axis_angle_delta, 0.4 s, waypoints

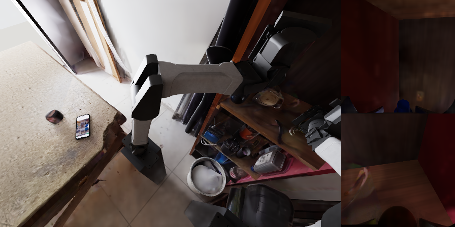R 526 -265 226, 87 -21 -45, -23 -97 1, 74. L 489 42 472, 97 25 6, 25 -97 -1, 54. Camera -42 17 729, 40 35 -85, 66 -75 0

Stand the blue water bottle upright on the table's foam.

right gripper: 7.2
left position: -0.1 0.1 -0.1; rotation: 0.53 0.46 0.71 0.2; gripper: 5.2
